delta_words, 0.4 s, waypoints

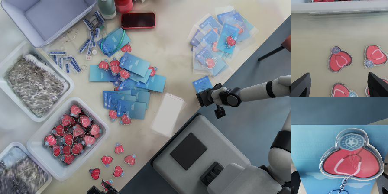R 300 1522 134, -11 97 24, -91 0 -42, 79. L -196 1398 -282, -47 73 49, 73 0 69, 60. Camera 1536, 0 100 7, 100 0 0

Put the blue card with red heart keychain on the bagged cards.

R right 2 up 1 tipaway 0 close 4 L right 0 tipaway 0 open 1
